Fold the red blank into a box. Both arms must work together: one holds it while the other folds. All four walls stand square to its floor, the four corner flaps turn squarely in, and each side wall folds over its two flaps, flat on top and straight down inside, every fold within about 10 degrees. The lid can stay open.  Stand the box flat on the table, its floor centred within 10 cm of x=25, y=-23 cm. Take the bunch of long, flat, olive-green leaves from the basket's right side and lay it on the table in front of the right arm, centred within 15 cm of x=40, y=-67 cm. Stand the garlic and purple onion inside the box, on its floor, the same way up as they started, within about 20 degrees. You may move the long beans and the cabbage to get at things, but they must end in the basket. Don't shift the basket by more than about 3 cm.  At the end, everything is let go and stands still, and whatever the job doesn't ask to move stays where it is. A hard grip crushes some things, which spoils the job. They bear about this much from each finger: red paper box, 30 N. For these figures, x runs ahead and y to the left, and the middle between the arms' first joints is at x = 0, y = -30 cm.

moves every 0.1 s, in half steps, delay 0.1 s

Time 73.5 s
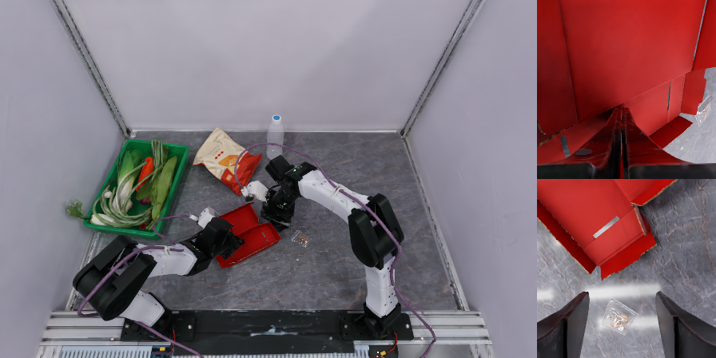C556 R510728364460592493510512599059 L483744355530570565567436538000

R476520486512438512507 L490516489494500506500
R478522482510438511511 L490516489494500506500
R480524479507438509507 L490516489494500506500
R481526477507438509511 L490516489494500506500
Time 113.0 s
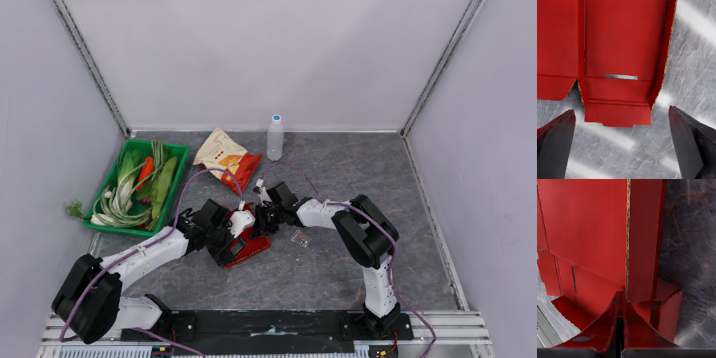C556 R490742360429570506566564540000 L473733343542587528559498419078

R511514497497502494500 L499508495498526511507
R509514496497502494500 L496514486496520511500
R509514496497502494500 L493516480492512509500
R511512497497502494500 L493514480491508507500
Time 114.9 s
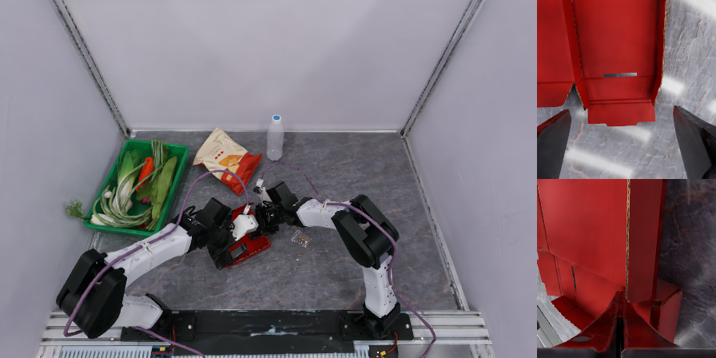C556 R490742360429570506566564540000 L473735342540589522549500413085

R509514496497502494500 L506514517509500493500
R511514497497502494500 L506524517508500495500
R511514497497502494500 L502528513505500496500
R509514496497502494500 L499528506
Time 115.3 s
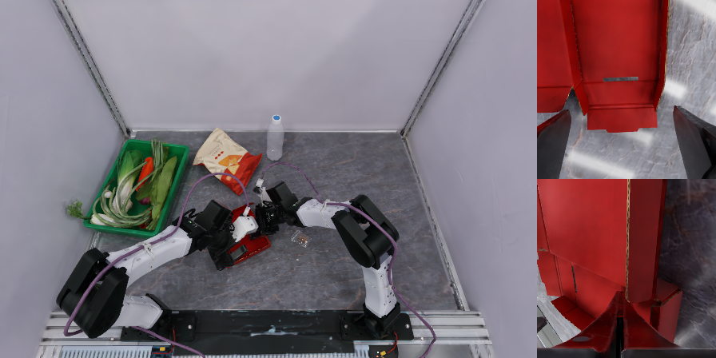C556 R490742360429570506566564540000 L473737343541588524549501413085

R509514496497502494500 L495524504501500498500
R509514496497502494500 L495522501
R511512497497502494500 L495522501500500500500
R511514497497502494500 L493524500497498501500
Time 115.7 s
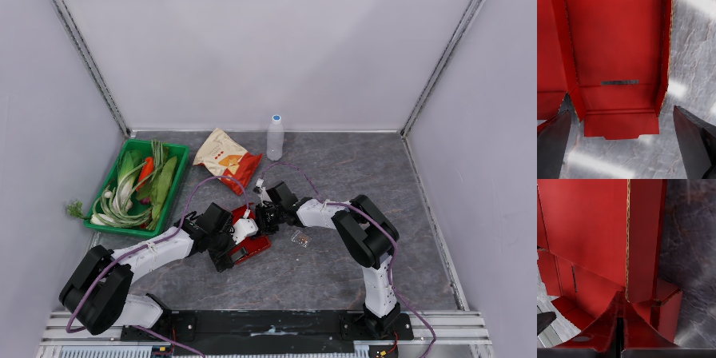C556 R490742360429570506566564540000 L473740342541588524548501412085

R509514496497502494500 L493524500
R511514497497502494500 L495518501
R511512497497502494500 L495514501
R511514497497502494500 L495510504
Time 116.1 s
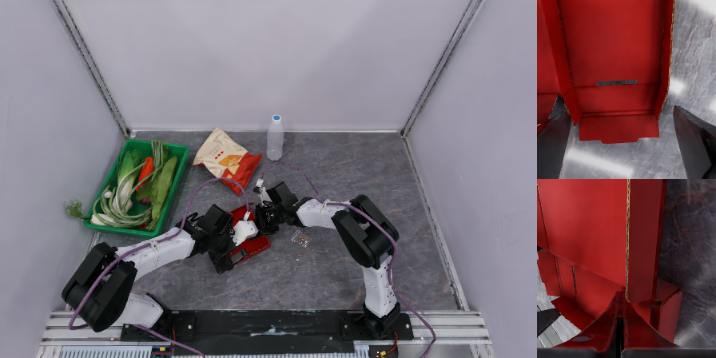C556 R490742360429570506566564540000 L473742341540589522548500412085

R509514496497502494500 L497508505
R509512496497502494500 L495508504
R511514497497502494500 L495508504
R509514496497502494500 L496508502
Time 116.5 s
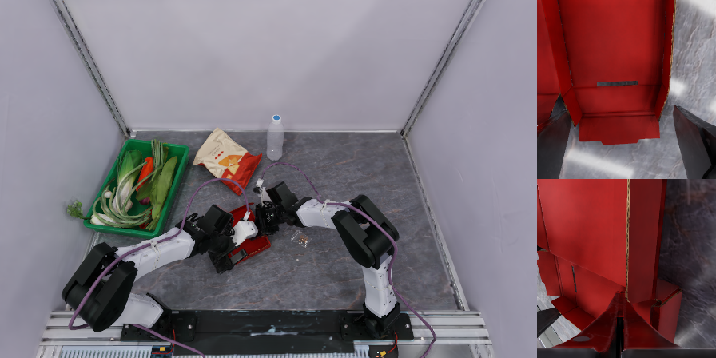C556 R490742360429570506566564540000 L472742342540589523549500413085

R509514496497502494500 L498504503
R511514497497502494500
R511512497497502494500
R509514496497502494500
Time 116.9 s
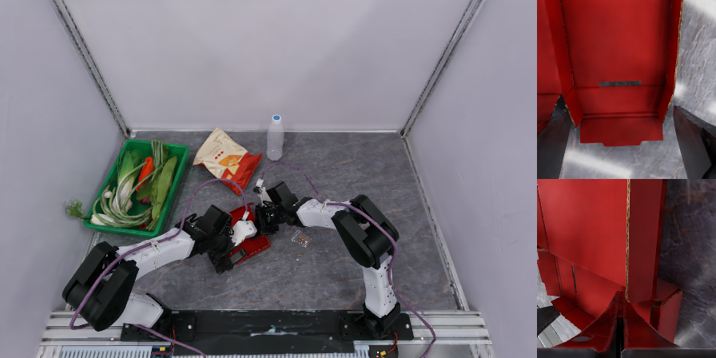C556 R490742360429570506566564540000 L472743342540588523549500413085

R509514496497502494500
R509514496497502494500
R511514497497502494500 L500500500500500500487
R509514496497502494500 L502498501500500500487
R509514496497502494500 L506498501500500500478
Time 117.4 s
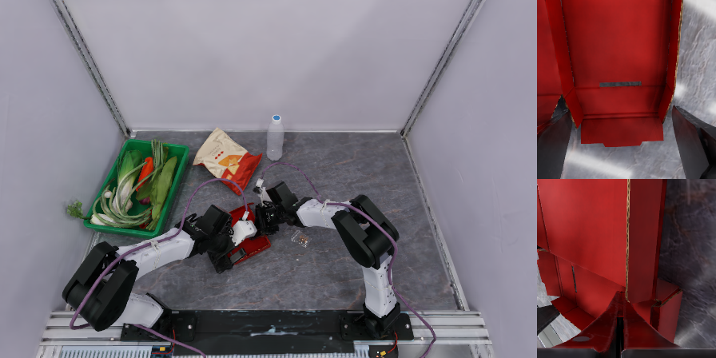C556 R490742360429570506566564540000 L472743342541588523549500413078

R511514497497502494500 L510498503500500500487
R511514497497502494500 L513498505500500500481
R509514496497502494500 L515494509502500501489
R509514496497502494500 L519490511503500499483
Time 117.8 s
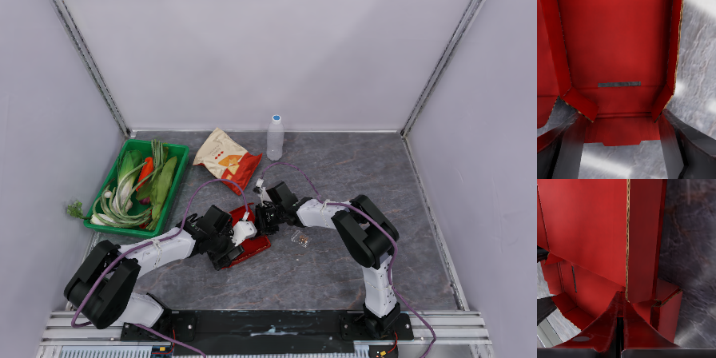C556 R490742360429570506566564540000 L472744342540589522549499413055

R511514497497502494500 L521490512503500499490
R511514497497502494500 L521490512503500499487
R511512497497502494500 L522490510503500499493
R511514497497502494500 L520490509503500499491
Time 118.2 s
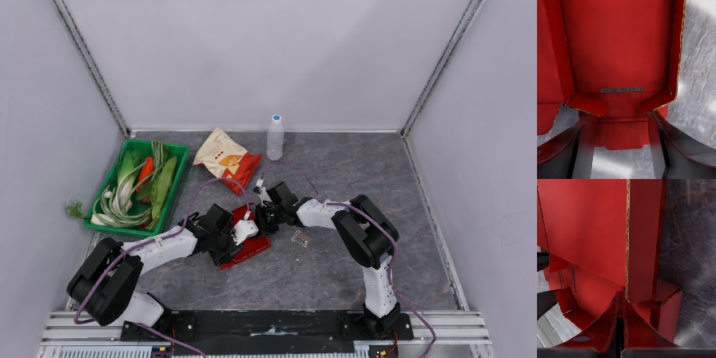C556 R490742360429570506566564540000 L473744343540589522549500413039

R509514496497502494500 L517490507503498499495
R511514497497502494500 L515490506
R511514497497502494500 L512490507
R511514497497502494500 L512490507
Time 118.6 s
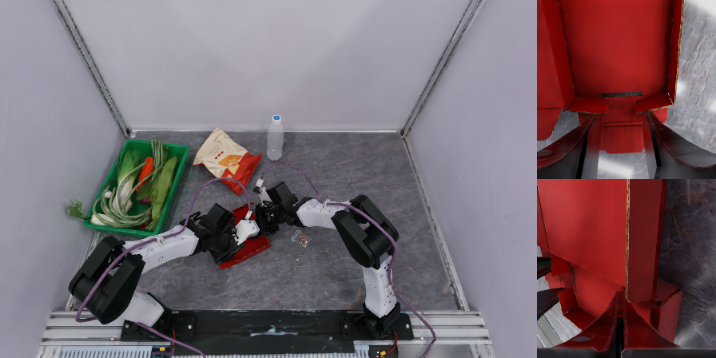C556 R490742360429570506566564540000 L474744343540589522548500412032

R509514496497502494500 L512490507
R509512496497502494500 L504492500499500502500
R511514497497502494500 L497496494498500503500
R511514497497502494500 L481490484494500506500
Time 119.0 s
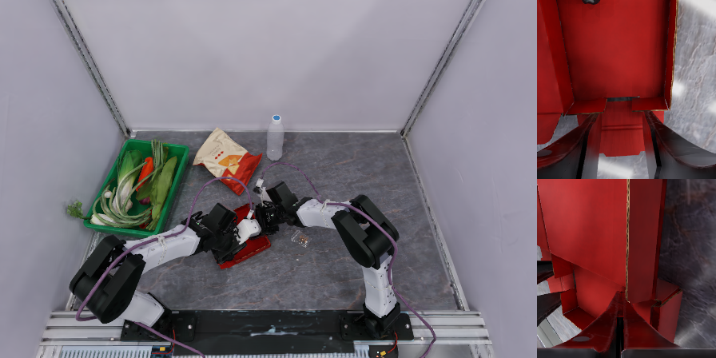C556 R490742360429570506566564540000 L475743344541589522548500412032

R509514496497502494500 L470484473491500507500
R511512497497502494500 L475462476491494499500
R511514497497502494500 L488438481494488490500
R511514497497502494500 L493440491491474483500
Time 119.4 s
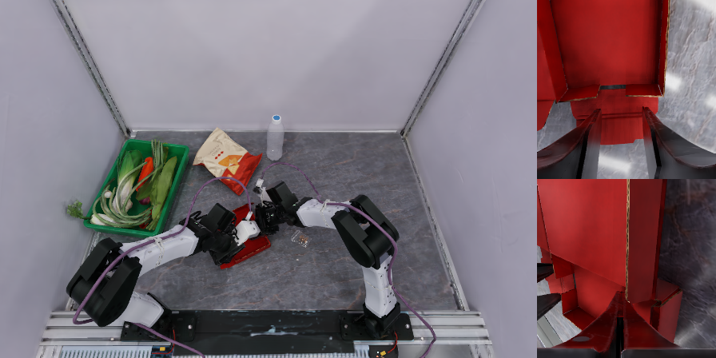C556 R490742360429570506566564540000 L473741341539590520549498413032

R511514497497502494500 L493452496483464478500
R509514496497502494500 L487476490474456478500
R509514496497502494500 L487490487469454477500
R511514497497502494500 L490490485470454475495
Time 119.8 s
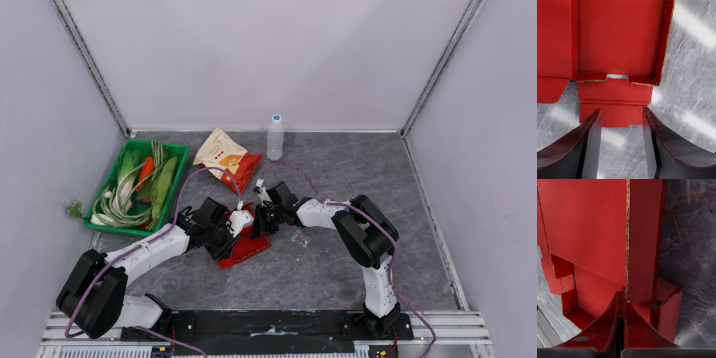C556 R490742360429570506566564540000 L473735342544587523562490422032

R511514497497502494500 L490492485470454473495
R509512496497502494500 L489494484470452473500
R509514496497502494500 L488498481470452473500
R511514497497502494500 L489502479469454474500
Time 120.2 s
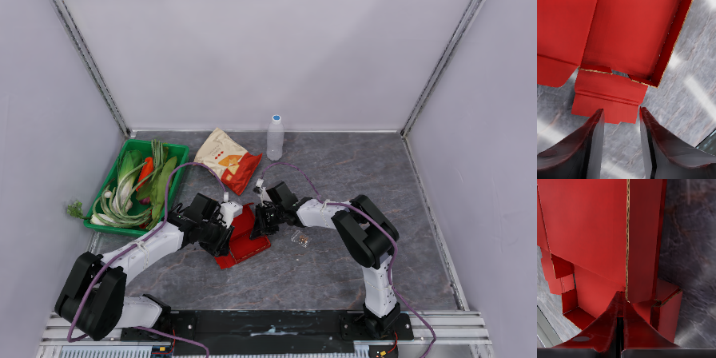C556 R490742360429570506566564540000 L471734342547585523576474441028

R509512496497500494500 L491500483470454473500
R511514497497502494500 L491498488472454472500
R511514497497502494500 L491500488473452470500
R511514497497502494500 L492500486473452470500
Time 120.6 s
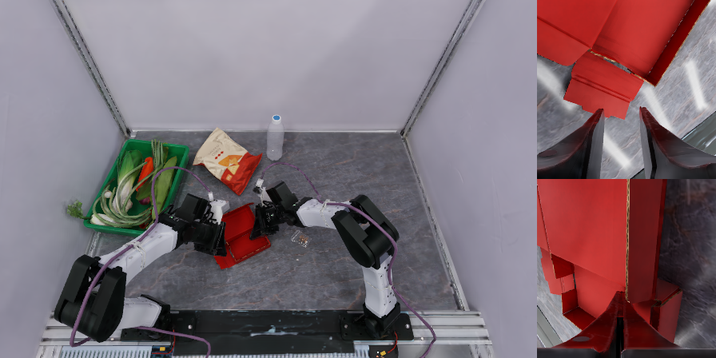C556 R490742360429570506566564540000 L469735341550584523584459465028

R511514497497502494500 L493498489475452471500
R509514496497500494500 L492498490475454471500
R509512496497502494500 L492498490475454471500
R511514497497502494500 L490498489475454471500
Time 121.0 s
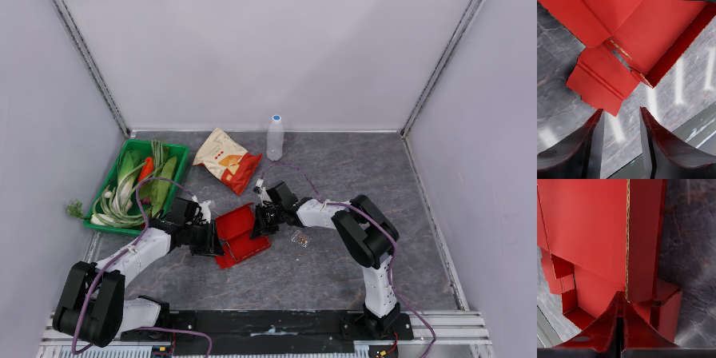C556 R490742360429570506566564540000 L468735340553581525585447491028

R511514497497502494500 L491500488473454470500
R511512497497502494500 L491500488473454470500
R509514496497502494500 L491500488473452470500
R511514497497502494500 L489502487479462476500
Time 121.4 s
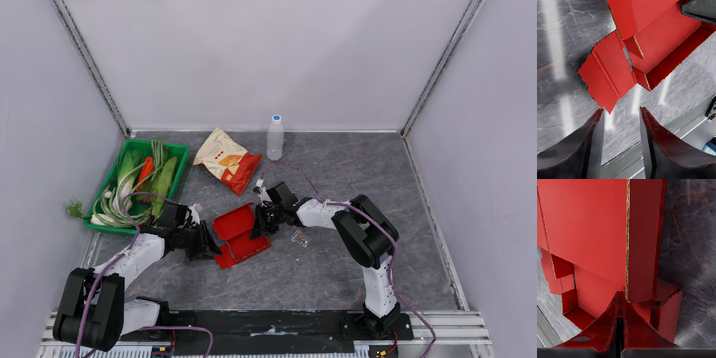C556 R490742360429570506566564540000 L466736340555578528577439517028

R511512497497502494500 L489502487485472482500
R509514496497500494500 L489504487489480487500
R509514496497502494500 L489506487493484489500
R511514497497502494500 L494504487496490491500
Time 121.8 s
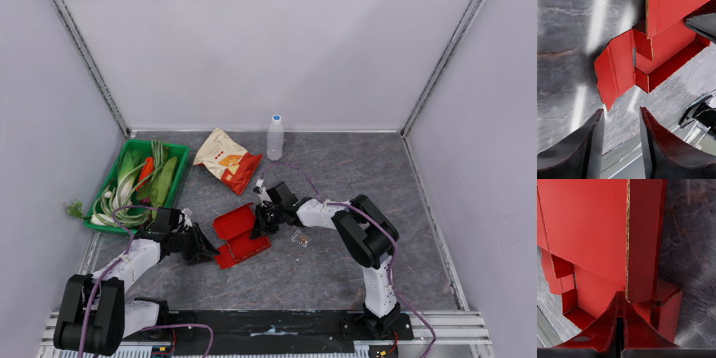C556 R490742360429570506566564540000 L464736339556577531569436534028

R511514497497502494500 L498502487497494494500
R511514497497502494500 L501500491499498495500
R509514496497500494500 L501500491
R509512496497500494500 L502502489
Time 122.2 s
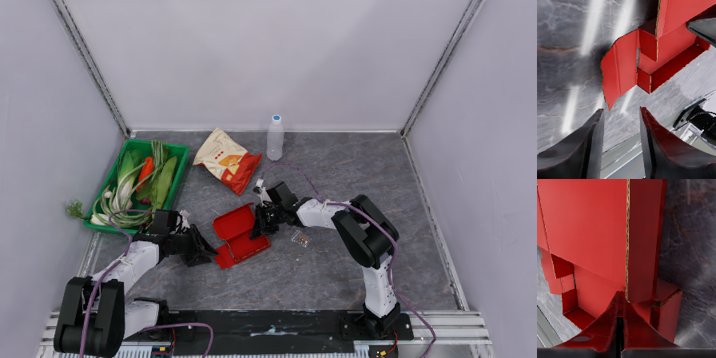C556 R490742360429570506566564540000 L463737339556577532567436537028

R509512496497502494500 L501502491
R511512497497502494500 L500502493
R511514497497502494500
R509514496497500494500
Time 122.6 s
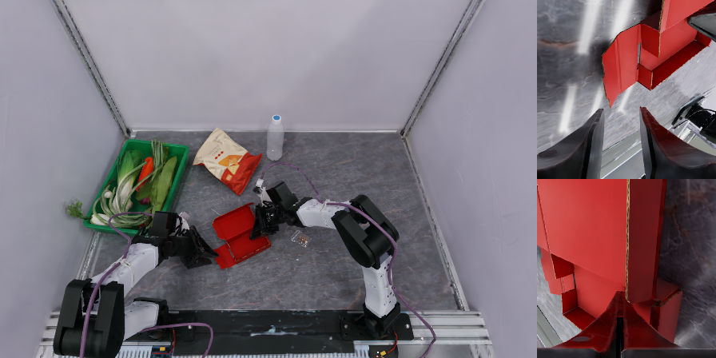C556 R490742360429570506566564540000 L464737337557576531566435538028

R509512496497500494500
R511514497497502494500
R511514497497502494500
R509512496497502494500
R509512496497500494500 L504516505503498499500
R511512497497502494500 L508528510504496500500
